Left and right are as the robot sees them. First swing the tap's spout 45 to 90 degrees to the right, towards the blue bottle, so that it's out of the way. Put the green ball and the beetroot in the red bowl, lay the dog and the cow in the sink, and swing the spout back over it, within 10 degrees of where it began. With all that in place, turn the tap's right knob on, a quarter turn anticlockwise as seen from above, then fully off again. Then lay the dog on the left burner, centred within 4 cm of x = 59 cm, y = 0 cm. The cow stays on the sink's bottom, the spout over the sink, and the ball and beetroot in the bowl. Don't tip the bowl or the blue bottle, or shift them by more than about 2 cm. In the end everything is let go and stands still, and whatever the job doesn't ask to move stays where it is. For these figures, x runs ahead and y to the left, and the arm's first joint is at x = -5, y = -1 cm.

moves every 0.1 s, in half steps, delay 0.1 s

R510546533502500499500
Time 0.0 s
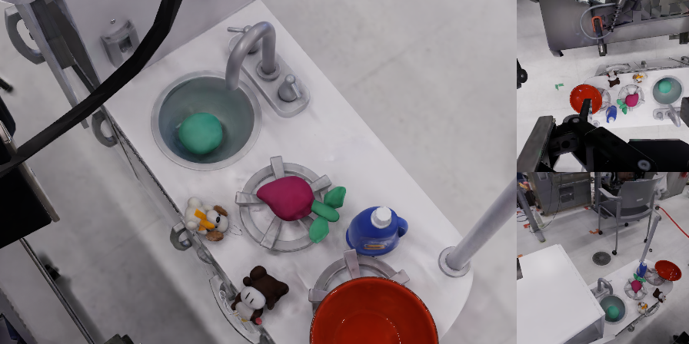C569 R468582286498600494448504585087e369488235

R519594565504498499500
R529644600506498498500
R533674620506500498500
R533678622
R536670617504502501500
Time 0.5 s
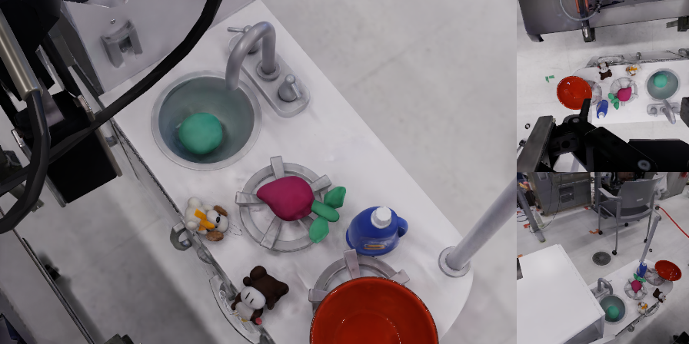C569 R472604301501600497446503584087e381488243

R537658612506502500500
R541648611506502500500
R543642612506502498500
R544644614506502498500
R544646616506502498500
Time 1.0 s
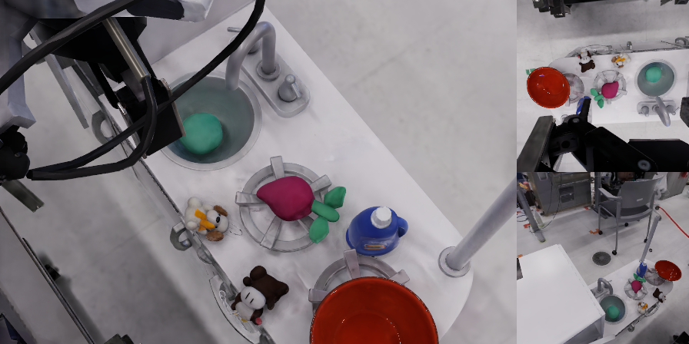C569 R476632319502600500444501583087e404494261

R546648616506502498500
R548650615506502498500
R548652615506502498500
R550654615505502496500
R551654617507502496500
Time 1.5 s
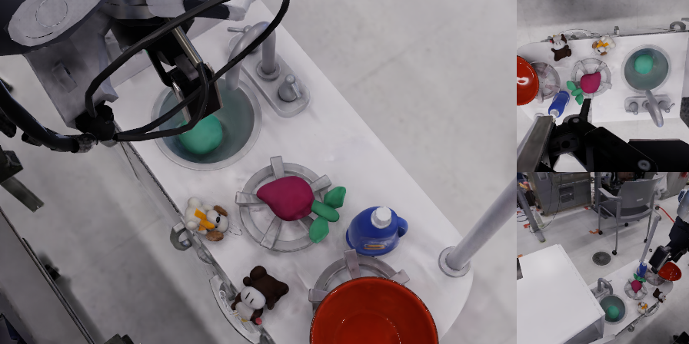C569 R481658337502600504444498583087e422510279

R551654617507502496500
R551656617507500496500
R551656617507500494500
R551656618507500494500
R551656618507500494500
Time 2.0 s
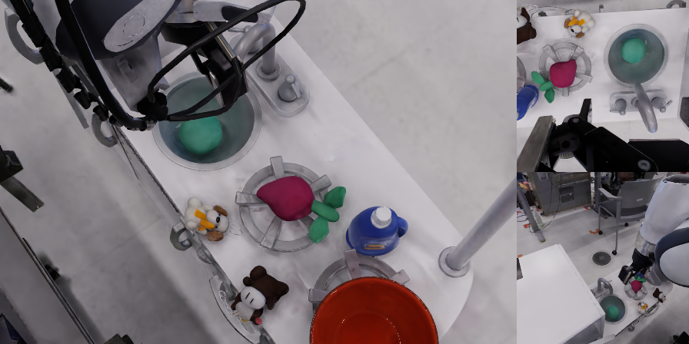C569 R485682353503600507443496582087e432531292

R553656618507502494500
R552654608507502494500
R549650596505502494500
R543622556
R540594524
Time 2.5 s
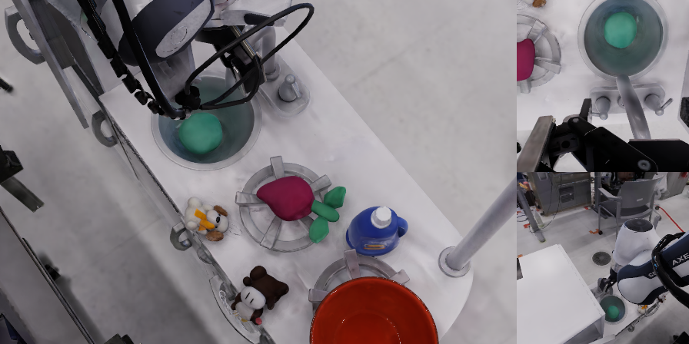C569 R490707370505599510442494582087e436559301

R550554479
R561524445
R581500427
R593488419
R591486440
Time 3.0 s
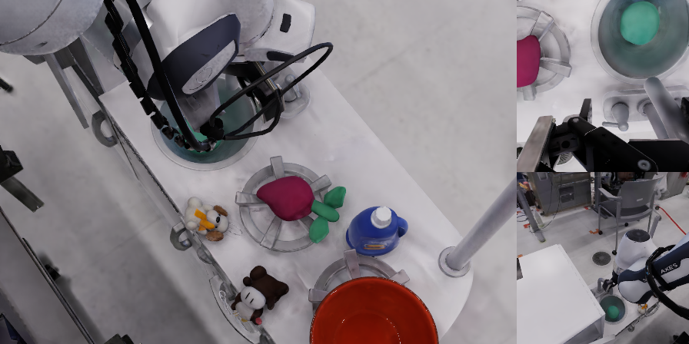C569 R500717362506599510445495583087e439572299

R586486467
R556488498
R530494516
R512502521
R505506517
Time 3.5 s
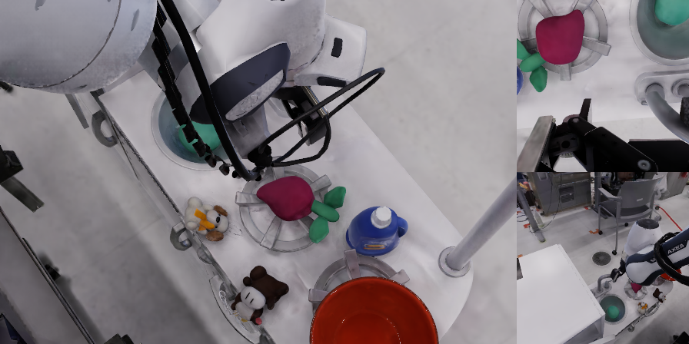C569 R510715358507599511445495583087e443572294

R505506509
R506504505
R507502504
R507502504
R506500505
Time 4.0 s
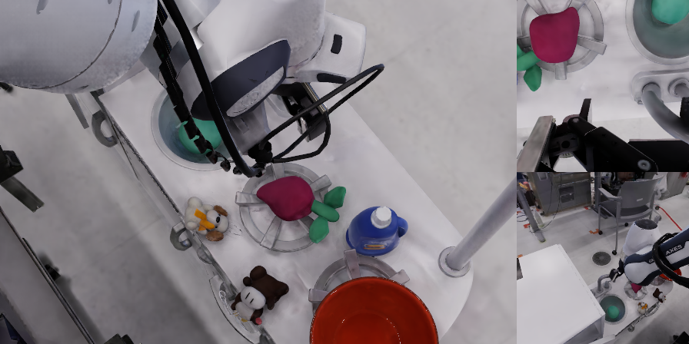C569 R510716359506599511444495583087e443574294

R503502503
hold
hold
hold
hold
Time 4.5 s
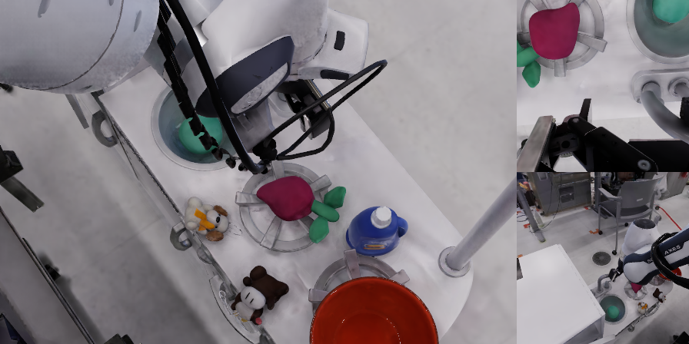C569 R510716360506599510443495582087e443575294

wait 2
R463524500500484500500
R428550502501468498500
R385580506503450495492
R359600508504440493492
R352604506504436493494
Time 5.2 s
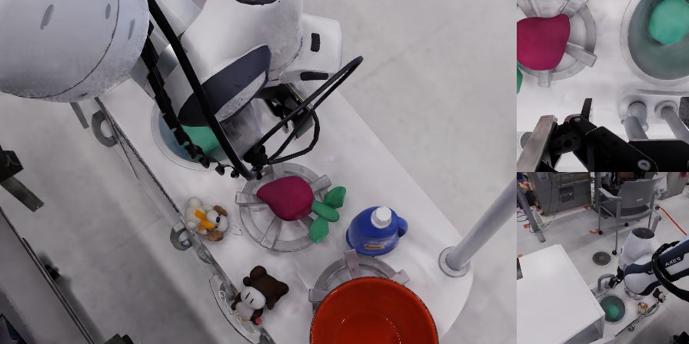C569 R498725361504599512428495569078e441578295

R354598507506438492500
R391570505506452492500
R426546503505466494500
R465518500503482495500
R492498500503490495500
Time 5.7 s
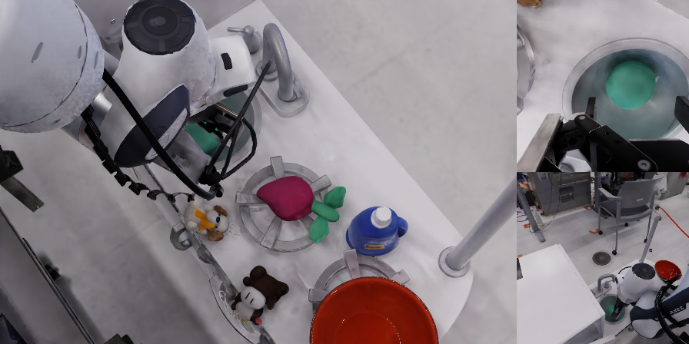C569 R478740362503599514411496546079e438586297

R502490501503496495500
R502488499
R502490499
R501490498
R501490498
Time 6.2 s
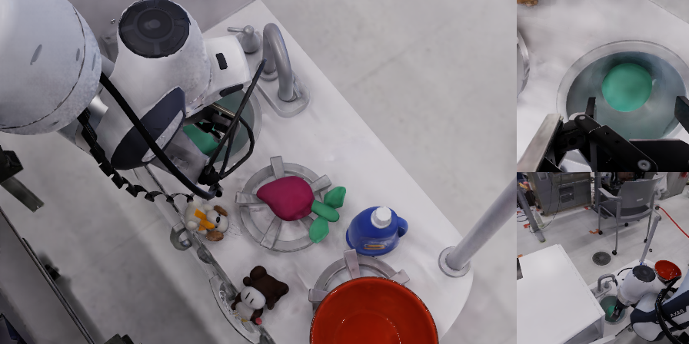C569 R477740362503599515410496544079e438587297

R501492496
R498492492
R498494492
R496494495
R497494497
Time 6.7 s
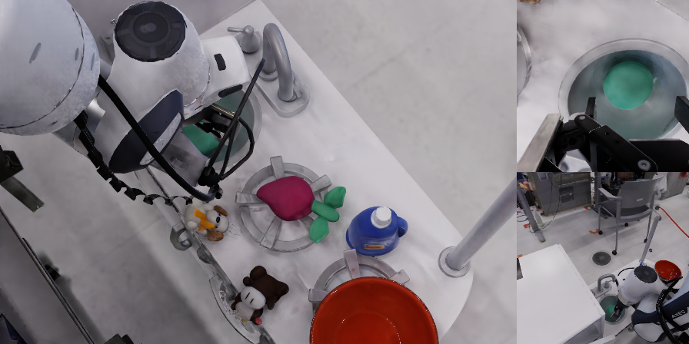C569 R477740362504599516410497543079e438586297

R499496498
hold
hold
hold
hold
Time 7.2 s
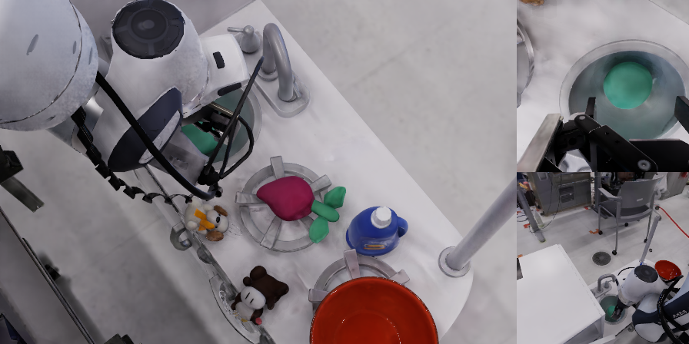C569 R477739361504599515410497543079e438585298

hold
hold
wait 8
R500540508
R500578513
R501596516
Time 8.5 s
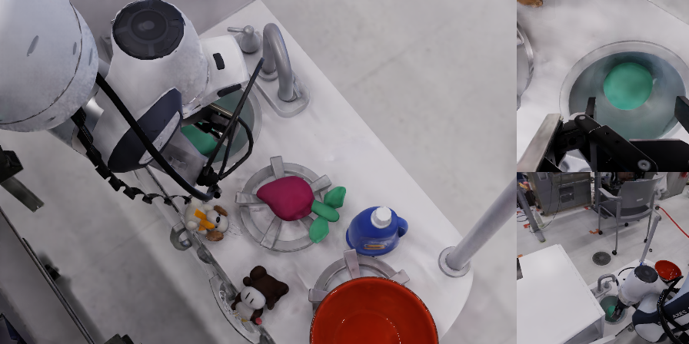C569 R477741361504599515410497543079e437588297

R500604521
R504578522
R509550522
R512524519502494499500
R513510515499494498500
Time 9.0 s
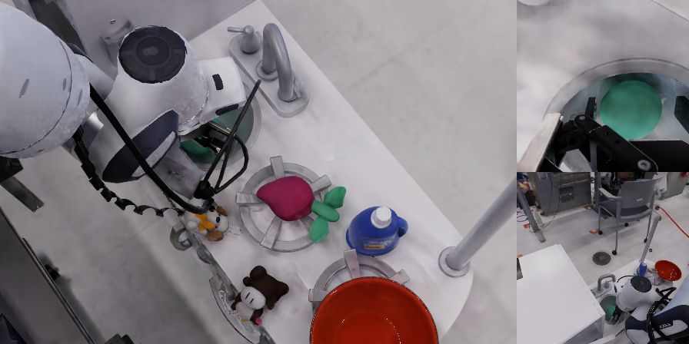C569 R476753363504599516411496545079e432601297

R511506509500494500500
R509506504500494500500
R506506500500494500460
R501506498500496500460
R494508493498498501460
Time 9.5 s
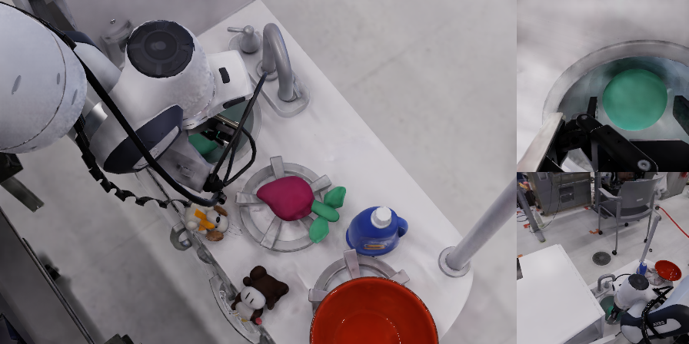C569 R478752365504599516410497543071e430603297

R491508490498500501460
R489508491498500501460
R491504492498500501460
R492500494498500501460
R494498495498500501460
